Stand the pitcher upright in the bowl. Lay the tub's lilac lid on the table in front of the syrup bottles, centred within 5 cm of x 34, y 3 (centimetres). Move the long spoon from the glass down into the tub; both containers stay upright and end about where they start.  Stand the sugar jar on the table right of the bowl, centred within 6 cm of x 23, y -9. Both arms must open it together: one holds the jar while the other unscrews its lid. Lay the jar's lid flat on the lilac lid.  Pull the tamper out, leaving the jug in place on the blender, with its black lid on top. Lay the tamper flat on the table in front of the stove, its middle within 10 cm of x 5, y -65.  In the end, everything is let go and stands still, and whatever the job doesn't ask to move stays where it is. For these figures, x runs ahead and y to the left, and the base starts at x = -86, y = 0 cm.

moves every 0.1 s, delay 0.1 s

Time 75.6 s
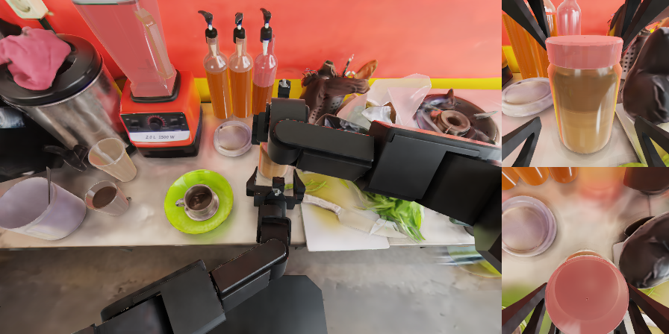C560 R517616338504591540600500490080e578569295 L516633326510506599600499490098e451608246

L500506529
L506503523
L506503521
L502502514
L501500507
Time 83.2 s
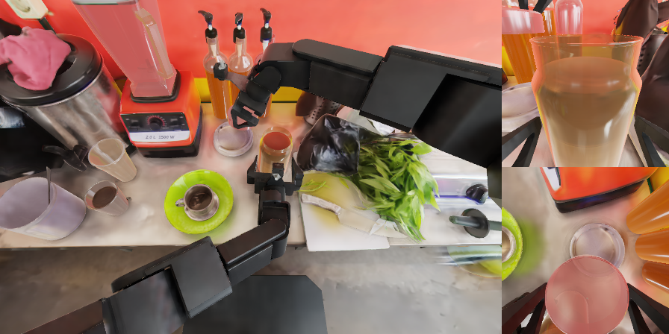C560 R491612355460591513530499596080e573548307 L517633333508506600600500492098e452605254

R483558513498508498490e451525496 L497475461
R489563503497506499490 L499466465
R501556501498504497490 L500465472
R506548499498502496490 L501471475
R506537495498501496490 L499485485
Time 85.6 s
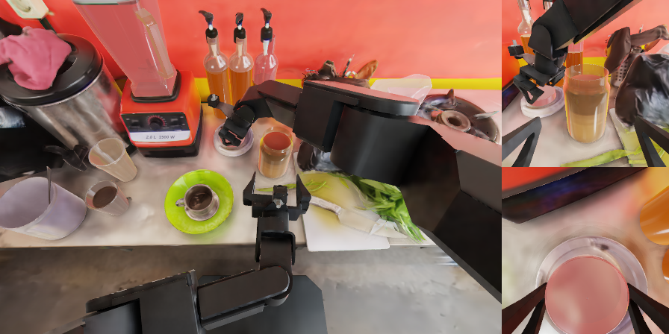C560 R484642362462591516539500592086e545557305 L515618313509506599600499491098e444607246

hold
hold
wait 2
R501487499
R502474499
R502458498
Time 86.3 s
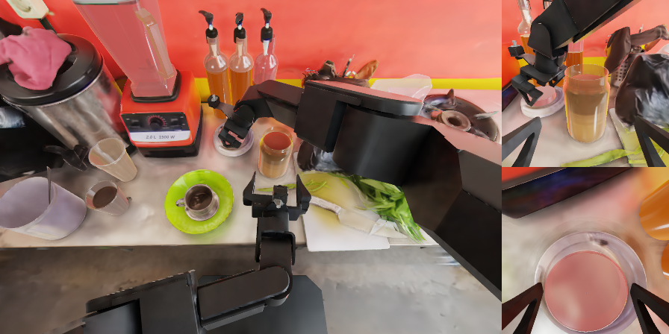C560 R485642361465592516540499592094e546558305 L515618313509506599600499491098e444607246

R502448498501499504500
R501447498502499504500
R499448502502498504500
R495464502502498504500
R495479504502499503500e505497500
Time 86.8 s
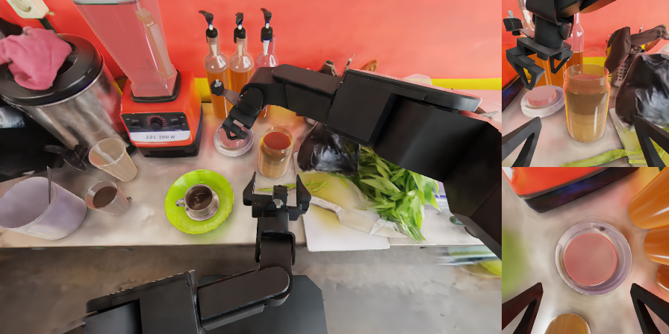C560 R489626358465593515539500592094e564555306 L515618313509506599600499491098e444607246

R498489503
R498491505
R499493504
R499493504
R499495502
R499496501
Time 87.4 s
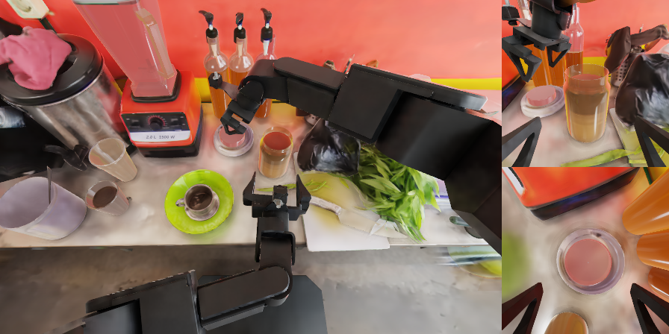C560 R488623359464592516539500592094e565555306 L515618313509506599600499491098e444607246

R499497501
R500498501
hold
hold
hold
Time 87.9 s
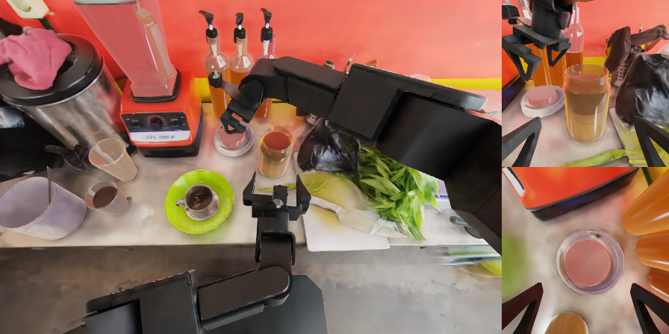C560 R488623359463592516539500592094e565555306 L515618313509506599600499491098e444607246

hold
hold
hold
hold
hold
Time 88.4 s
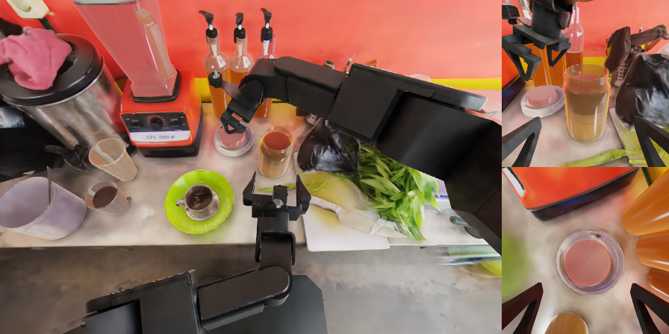C560 R488622359463592516539500592094e565555306 L515618313509506599600499491098e444607246

hold
hold
hold
hold
hold
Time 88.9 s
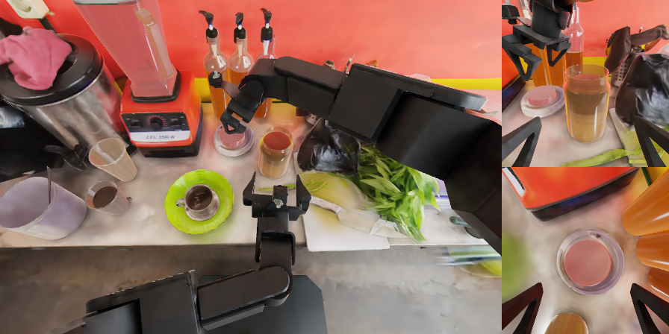C560 R488622359463592516539500592094e565555306 L515618313509506599600499491098e444607246

done
